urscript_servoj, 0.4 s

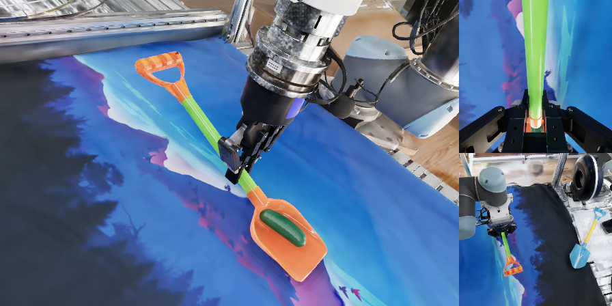R joints -4 -90 111 -111 -92 83, 466 66 68, 0 -3 -100, -100 -8 0, 19. Camera 837 286 430, -66 -44 -62, -70 66 27
servoj([-0.0644, -1.5679, 1.9364, -1.9419, -1.6031, 1.4495])
rq_move(199)

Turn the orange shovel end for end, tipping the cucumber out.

servoj([0.2419, -1.4553, 1.7532, -1.7482, -1.9445, 1.9195])
rq_move(255)
